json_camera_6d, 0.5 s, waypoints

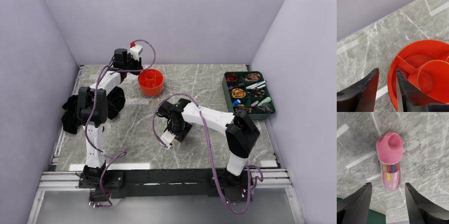R 62 86 947, -1 51 86, -85 -46 26, 48. L -164 -259 1087, 46 -43 77, 85 45 -25, 26. Camera 956, 2 -50 -86
{"right": {"position": [0.062, 0.086, 0.947], "rotation": [-0.530, 0.730, -0.431, -0.848, -0.460, 0.264], "gripper": 0.048}, "left": {"position": [-0.164, -0.259, 1.087], "rotation": [0.242, -0.779, -0.579, 0.853, 0.455, -0.255], "gripper": 0.026}}

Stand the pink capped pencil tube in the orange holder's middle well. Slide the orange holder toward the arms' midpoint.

{"right": {"position": [0.060, 0.089, 0.947], "rotation": [-0.525, 0.728, -0.440, -0.851, -0.454, 0.264], "gripper": 0.051}, "left": {"position": [-0.164, -0.257, 1.090], "rotation": [0.245, -0.787, -0.566, 0.857, 0.449, -0.254], "gripper": 0.026}}
